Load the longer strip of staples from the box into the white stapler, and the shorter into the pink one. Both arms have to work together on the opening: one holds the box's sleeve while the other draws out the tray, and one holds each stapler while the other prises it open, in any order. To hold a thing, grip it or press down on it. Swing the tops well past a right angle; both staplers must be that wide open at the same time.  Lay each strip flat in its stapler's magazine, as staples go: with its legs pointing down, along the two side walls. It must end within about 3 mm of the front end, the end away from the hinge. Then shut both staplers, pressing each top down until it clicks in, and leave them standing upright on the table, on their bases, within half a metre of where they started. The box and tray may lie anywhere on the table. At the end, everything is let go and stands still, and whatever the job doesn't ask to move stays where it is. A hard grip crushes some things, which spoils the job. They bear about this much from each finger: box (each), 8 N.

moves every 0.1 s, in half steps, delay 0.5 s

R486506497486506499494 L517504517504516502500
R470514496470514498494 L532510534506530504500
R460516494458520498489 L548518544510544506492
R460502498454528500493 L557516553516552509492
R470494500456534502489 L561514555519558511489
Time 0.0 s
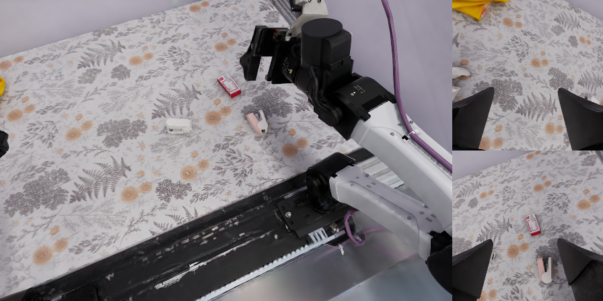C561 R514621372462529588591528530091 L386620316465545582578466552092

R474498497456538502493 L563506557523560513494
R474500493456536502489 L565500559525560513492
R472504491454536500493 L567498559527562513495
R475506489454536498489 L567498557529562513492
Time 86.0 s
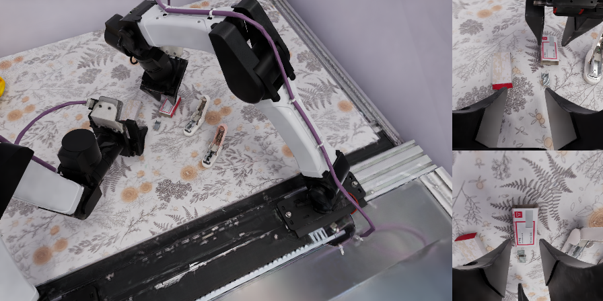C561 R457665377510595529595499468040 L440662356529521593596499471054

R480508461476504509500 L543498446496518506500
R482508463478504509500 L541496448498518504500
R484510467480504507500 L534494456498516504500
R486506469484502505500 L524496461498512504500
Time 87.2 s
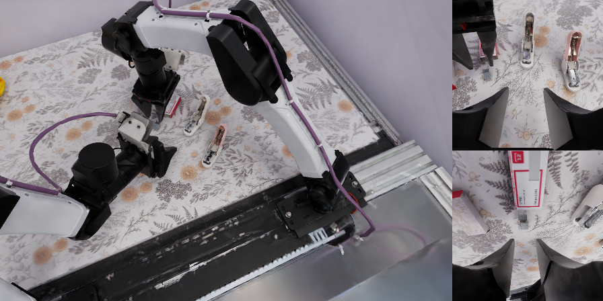C561 R451665364500600505594501466032 L460657341551524583585498448050

R497522488492502502500 L500496498
R497518488492502502500
R497516488494502502500
R499514488494502502500
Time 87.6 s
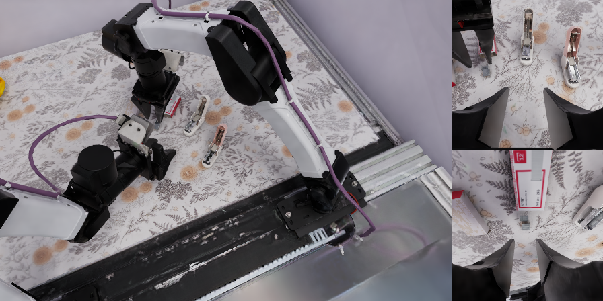C561 R451666364500600505594502466032 L460658339551525582585499447050

R499514490494502500500
R498508492
R496504496
hold
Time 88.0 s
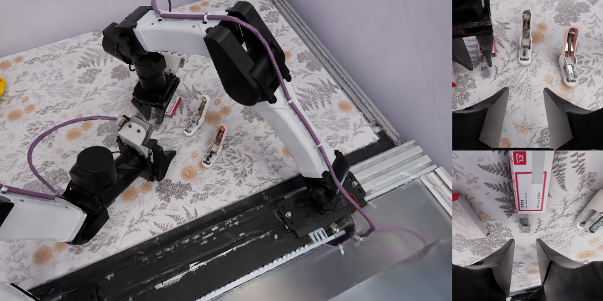C561 R450667364500600504594502466032 L460657339552525582585500447050

hold
hold
hold
hold
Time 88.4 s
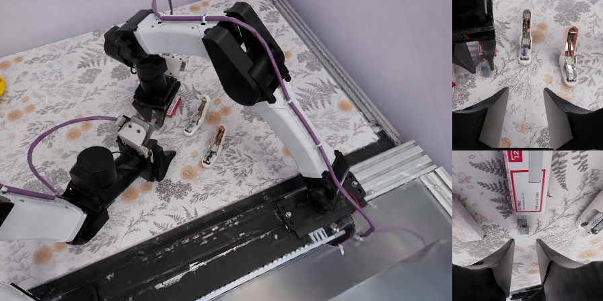C561 R450669362500600502594501466032 L460657339552525582585500447050

hold
hold
hold
hold
R500496502
R500496502
R500496502
R500496502
R500496502
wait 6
R500506500500498500500
R500512502500494498500
R500514502500494498500
R500518502
R502522500
R502524500
R502526500
R502526500
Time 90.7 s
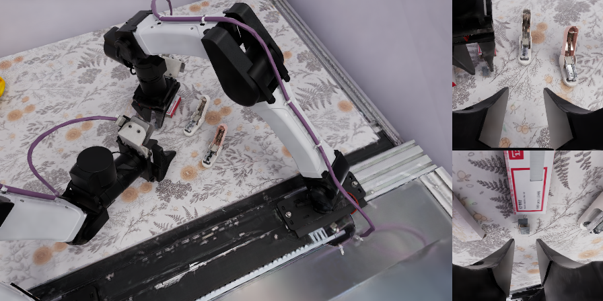C561 R450669362499600501594501466032 L460657339552525582585500447050

R504526498
R506524496
R508524496
R508522496
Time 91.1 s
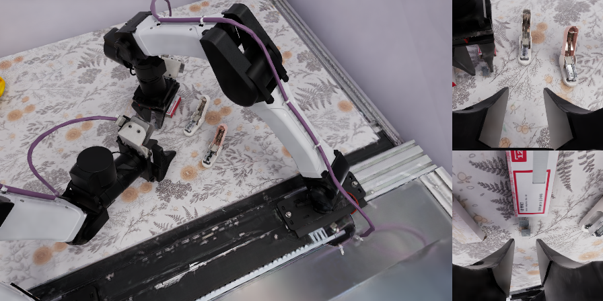C561 R450670362499600501594501466032 L460657339552525582585500447050

R508522496
R510522495
R508516494
R504508496
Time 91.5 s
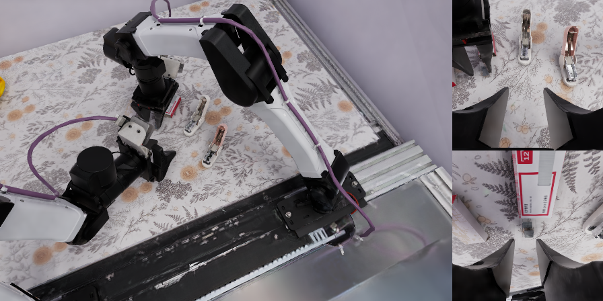C561 R449670363498600502594502466032 L460657339552525582585500447050

hold
hold
hold
R500498500500500502475
R500498500500500502475
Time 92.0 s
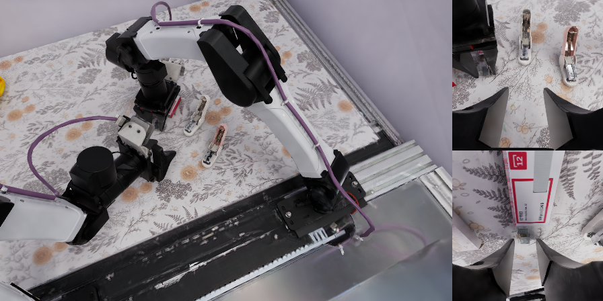C561 R450673362500600501595500467032 L460657339552525582585500447050

R500498500500500500483
hold
hold
hold
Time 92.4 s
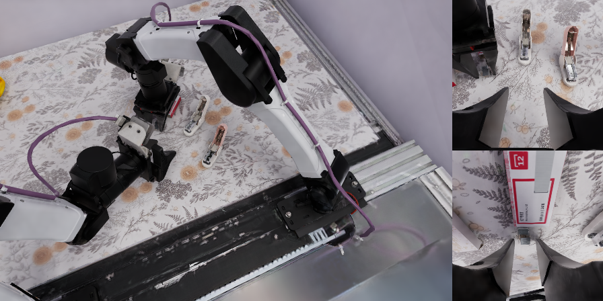C561 R450673362500600501595500468028 L460657339552525582585500447050

R500496500500500500504
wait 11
R500490502 L511512521500502500500
R498482502 L520526543500504500500
R500474502 L533534566500506500500
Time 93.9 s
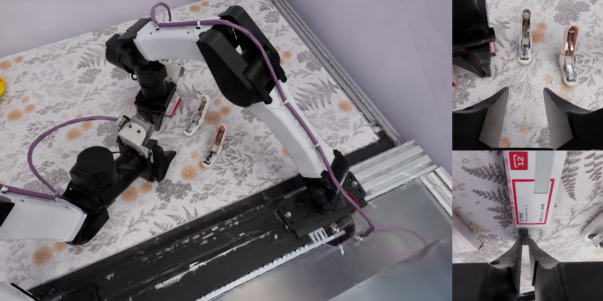C561 R450674362500600501595500468012 L460658339552525582585500447050

R500468504 L546518586508508496500
R498470504 L538488580514506493500
R514458509502506504500 L534482572516506493500
R527444511504512506500 L533484564514504495500
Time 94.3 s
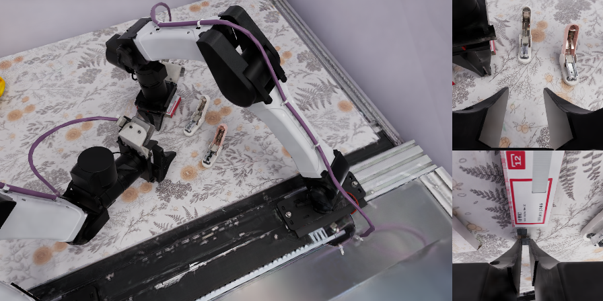C561 R451673362501600501595499468012 L460660339552527581584499446050

R551432515504520506500 L533484560514504495500
R573424514504526506500 L529486554512502497500
R571432518504530506500 L522488539510502499500
R579454518502532504500 L520492533508502498500
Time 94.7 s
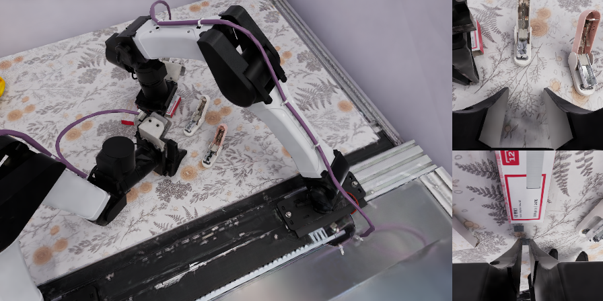C561 R451672361503600500595497468012 L465670347554532578583498444050

R578476512502532502500 L518494531506502498500
R576492508500530502500 L517496529
R549492512504526504500 L513498523
R531496516506522508500 L511498517
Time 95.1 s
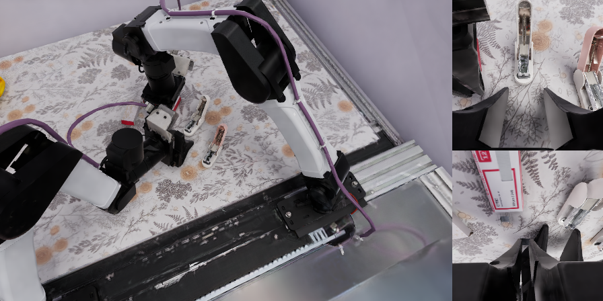C561 R458665362502600500593499463012 L469670354555528579582498443050

R521504513508520508500 L509496512
R522510509506518506500 L507498510
R512510509506514506500 L505498510
R500508508506512508500 L505498510
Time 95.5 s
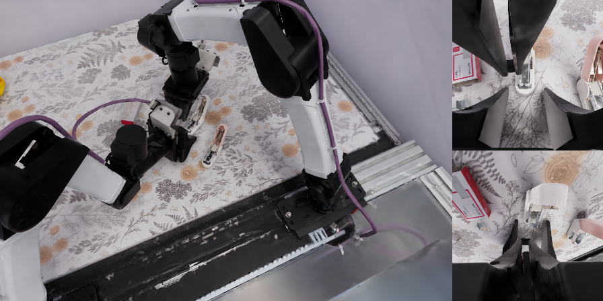C561 R471661362504600499588496452012 L470670357556526579582499443050

R494506506506510508500 L506498508
R492506504506508508500 L504498506
R490504501506508506500 L502498502
R490506499506506506500
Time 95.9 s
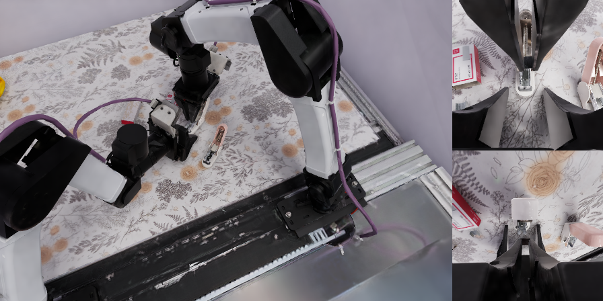C561 R475663361504600499585496447012 L471670358556525579582499443050

R490506498504506506500
R492504496504504506500
R494502500504504504500
R496500500504504504500
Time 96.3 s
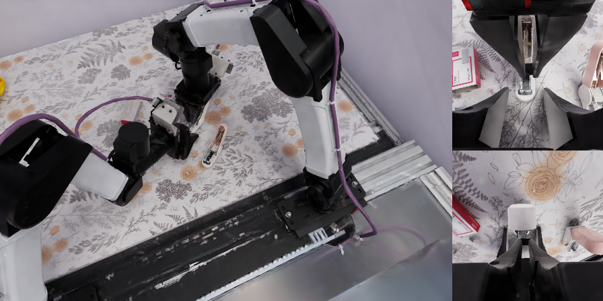C561 R475665362503600499583497445012 L471670359556525579582499442050

R496498500504506504500
R498498500504506504500
R498498500504506504500
R498496502 L500498500500500500462
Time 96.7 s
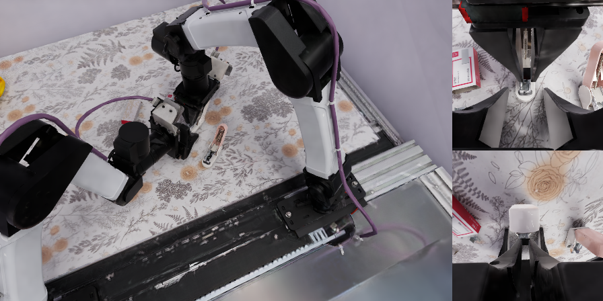C561 R474666361502600500583498445012 L471670359556525579582499442050

R496492504 L500498500500500500462
R496492504 L500498500500500500473
L500498500500498500486
L500498500500498500486
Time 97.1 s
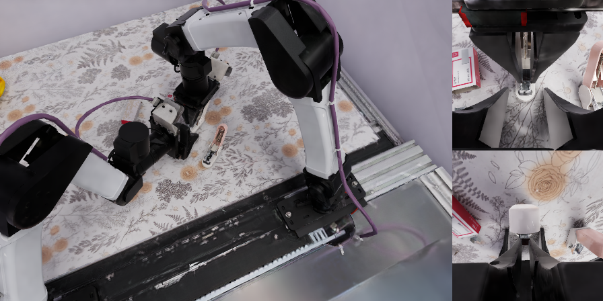C561 R474667361502600500583499444012 L471670359556525579582499442050

R502504498 L500498500500498500486
R502504498
hold
hold
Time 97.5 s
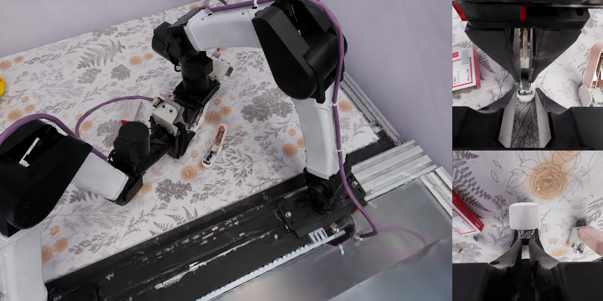C561 R473666361500600502582501442012 L471670359556525579582499442027

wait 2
R502506500
R500510500
R500514500
R500518502
R500516500
R500514500
R500510500
R500510500
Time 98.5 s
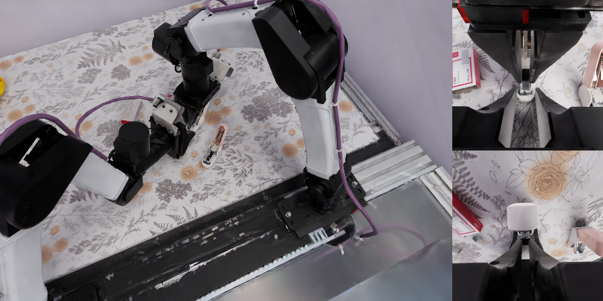C561 R474666361500600502582501442012 L471670359556525579582499442027

R500508500
R502508500
R502508500
R502508500
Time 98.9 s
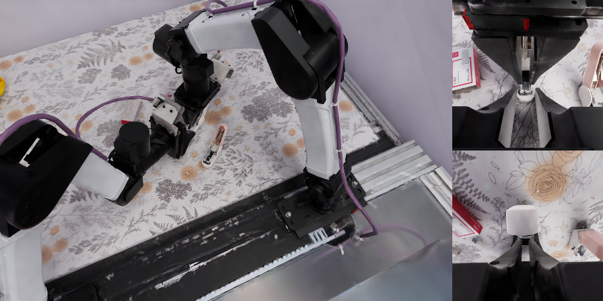C561 R473667361499600502582502442012 L472670359556525579582499442027

R502508500
R500508500
R502508500
R502506500
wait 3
R498498502
hold
hold
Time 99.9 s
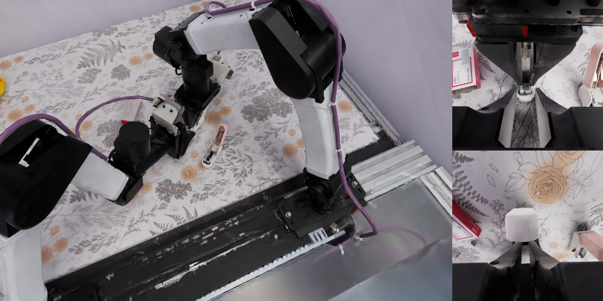C561 R474668361500600502582501442012 L471670359556526579582499443027

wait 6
R498498502
hold
hold
hold
R498498502
hold
hold
hold
R498498502500500500514
R498498502500498500511
R498498500500500500508
R502500498
R504502496
R504502496
R504494496
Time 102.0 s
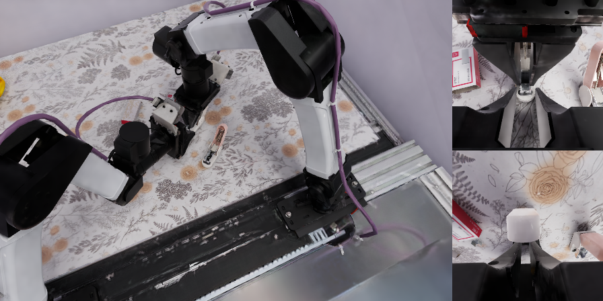C561 R473668361500600502582501442018 L471670359556526579582499443027

R504488496
R504480496
R502474498
R498474502
R498478502
R498482502
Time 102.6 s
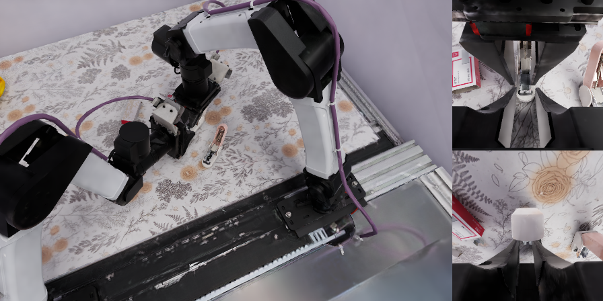C561 R473668362500600502582501442022 L471670359556526579582499443027

R500486500
R498486502
R498486502
R498486502
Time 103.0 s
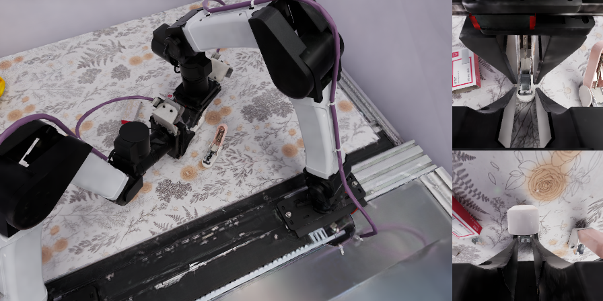C561 R473667361501600501582499442022 L471670359556526579582499443027

R498486502
R496486502
R496488502
R496490502
R498494502
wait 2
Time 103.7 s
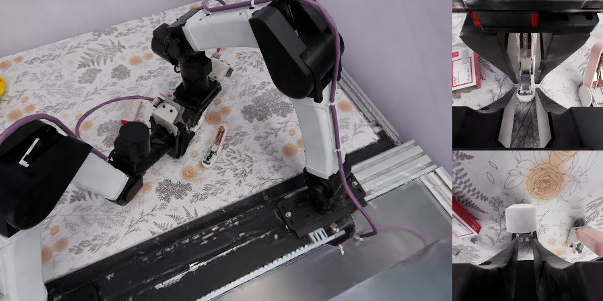C561 R474666361502600500582499442022 L471670359556526579582499443027

hold
hold
R517476521500500500493
R534450542498500500493
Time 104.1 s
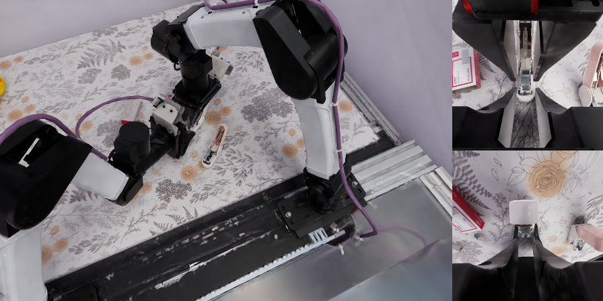C561 R473665361500600502582501442022 L471670359556526579582499443027

R549428561500500500489
R563420569498500500493
R569444564496498498495
R569472558494494496500
R564506549494494494500
R556528547492494494500
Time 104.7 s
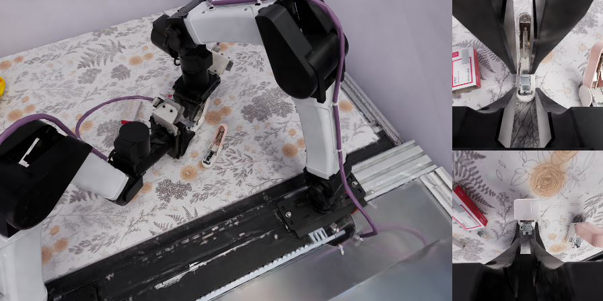C561 R474661364500600502582501442015 L471670359556526579582499443027

R536546532492494496500
R521560521492494496500
R506568508494494496500
R498572500494494498500
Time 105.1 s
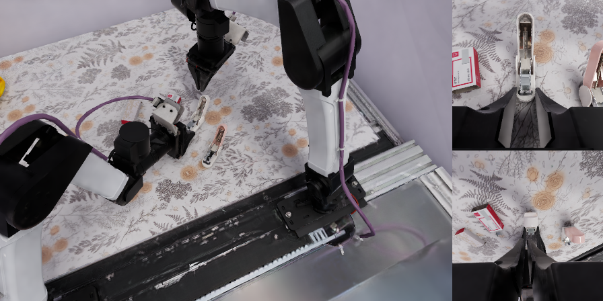C561 R484650378498600504580504440008 L471670359556526579582499443027

R493570484494496496500
R489564473492498496500
R480552463492498496500
R472542459494500498500
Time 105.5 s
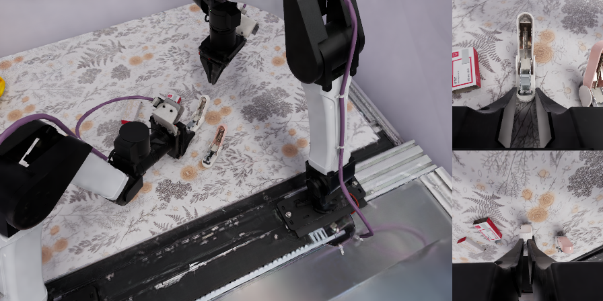C561 R488652382499600504581503441008 L471670359556526579582499443027

R470534454494502498500
R472528453494504498500
R470520450496504498500
R465520438494504500500
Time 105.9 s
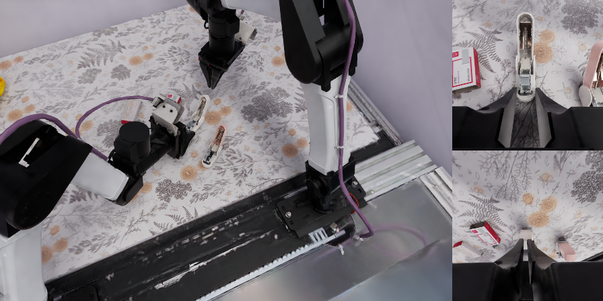C561 R487656381499600504582503443008 L471670359556526579582499443027

R458522428490504501500
R456528424488504503500
R467536440486504501500
R478544453488506499500
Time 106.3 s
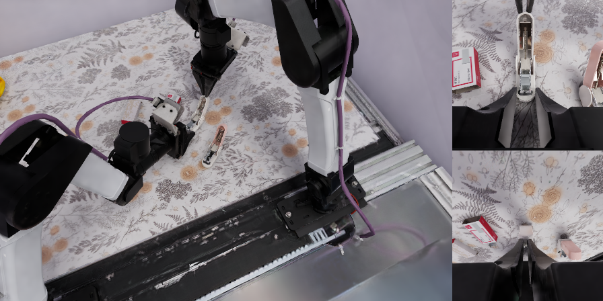C561 R484657377501600505583502444008 L471670359555526579582499443027

R488546465490508498500
R493544476492506498500
R497548482494506496500
R499548488494506496500
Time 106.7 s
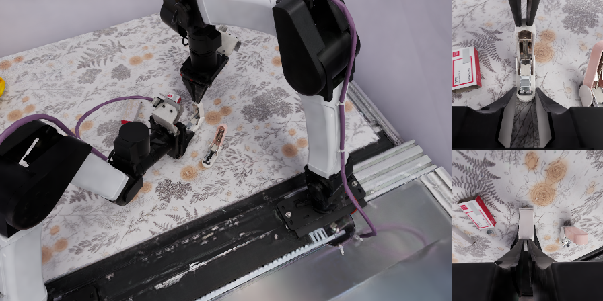C561 R477655367499600505584503446008 L471670359555526579582500443027

R502546492496506496500
R502552492496504496500
R504556492496504494500
R506554496498504494500
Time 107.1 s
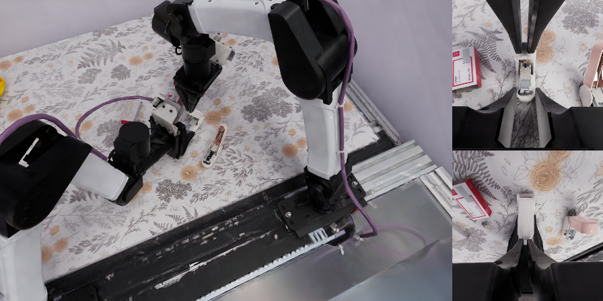C561 R475656363499600503583503445008 L471670359555526579582500443027

R508556500498506494500
R510558502498506492500
R510556504498506492500
R512552507500506492500
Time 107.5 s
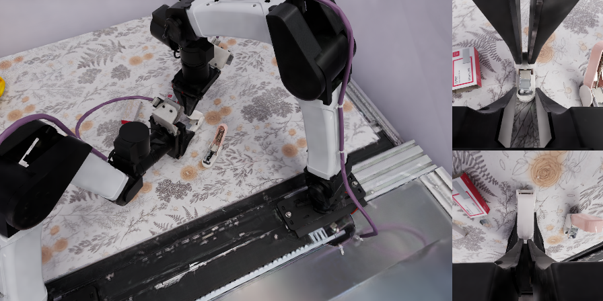C561 R473657361497600501583503445008 L471670359555526579582500443027

R514552507500506492500
R514550509501506490500
R515548511501506490500
R515546511501506490500
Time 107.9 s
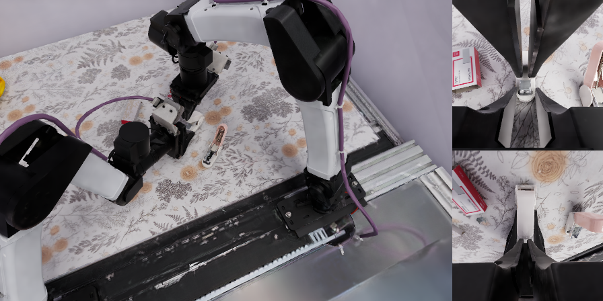C561 R472658360497600501584503445008 L471670359555526579582500443027

R515546511501504490500
R517544513502504490500
R517544513502504490500
R517542513503504488500
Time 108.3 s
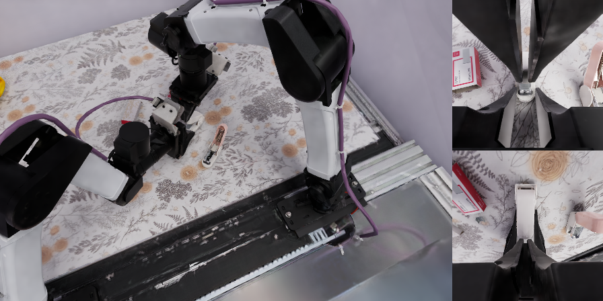C561 R472659359496600500584503445008 L471670359555526579582500443027

R517542515503504488500
R519540515503504488500
R519540515503504488500
R515524511503504488500
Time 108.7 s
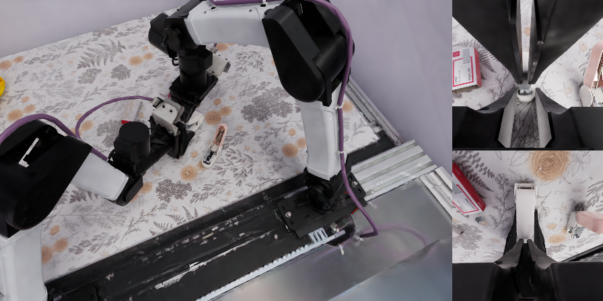C561 R472660359495600500583504445008 L471670359555526579582500443027

R514510507503504488500
R514496507503504488500
R512482509504504490500
R515482515504504490500
R517484519502504492500
R517494519
R515498517
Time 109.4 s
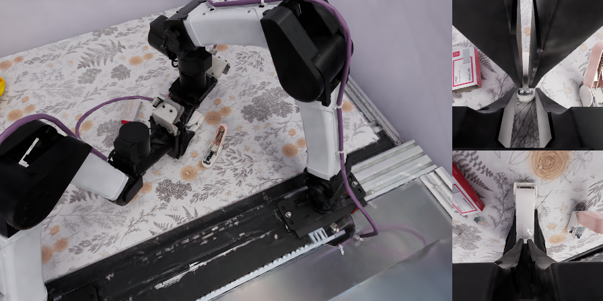C561 R471660358496600499583503445008 L471670359555526579582500443027

R508508506
R500514498494496502500
R495520490494494502500
R493522488494494502500
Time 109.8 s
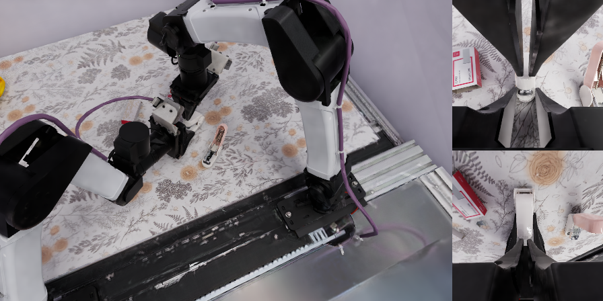C561 R473659361500600503582502443008 L471670359555526579582500443027

R495520484494496502500
R497524482492496500500
R497526482492496500500
R497522482492496500500
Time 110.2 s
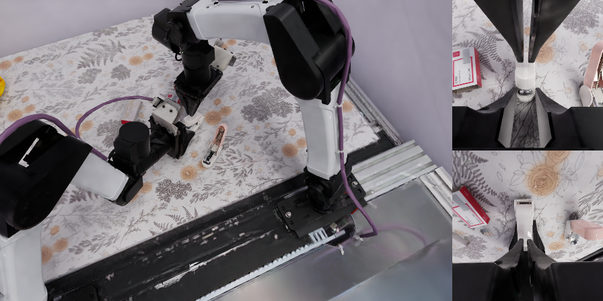C561 R475659364501600504581502441008 L471670359555526579582500443027

R497524480492496500500
R495526478492496500500
R495522478492496502500
R497520478492496500500
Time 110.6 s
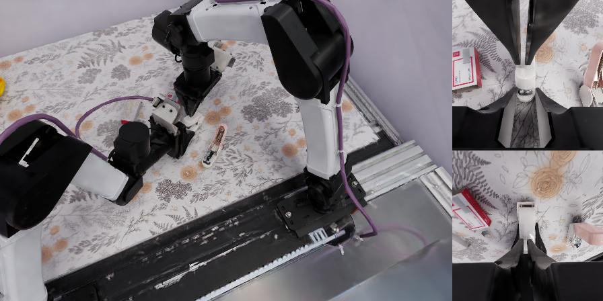C561 R474661364500600505581503442008 L471670359555526579582500443027

R497518476492496500500
R497516476490496499500
R497516476490496499500
R497516476490496499500
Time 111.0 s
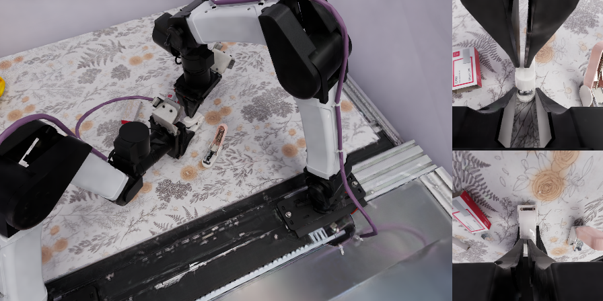C561 R474662364500600505581503442008 L471670359555526579582500443027

R497516478490496499500
R499512480492498500500
R499504486494498502500
R501500488
R501498490
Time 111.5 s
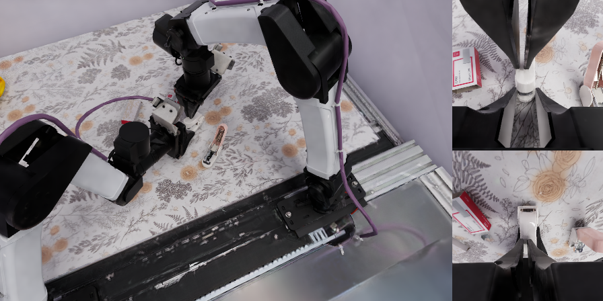C561 R474663364500600505581503442008 L471670359555526579582500443027

R500496492
R502496496
R502496496
R502496498
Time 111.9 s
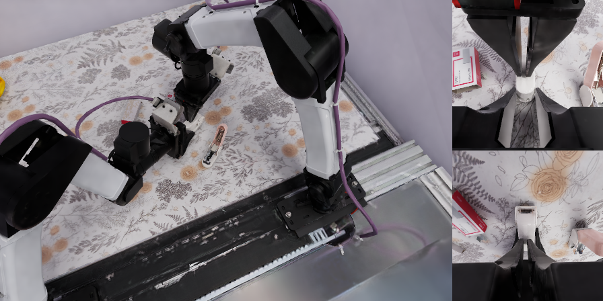C561 R474665363500600503582502442008 L471670359555526579582500443027

R502496498
R502496500
R502496500
R502496500
R502496500
